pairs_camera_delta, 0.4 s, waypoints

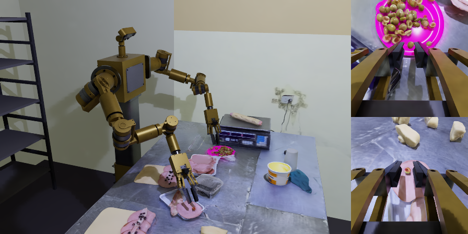R 79 380 1425, 31 84 -44, -91 13 -40, 23. L 272 169 2076, 16 98 -12, -94 11 -32, 20. Camera 914, 0 -94 -34

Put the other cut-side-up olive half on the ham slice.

R: position x=+0 y=+0 z=+0 rotation rx=-0.1 ry=-0.2 rz=-0.1 grip=+1 | L: position x=+2 y=+17 z=-11 rotation rx=-0.1 ry=+0.4 rz=+0.1 grip=+1
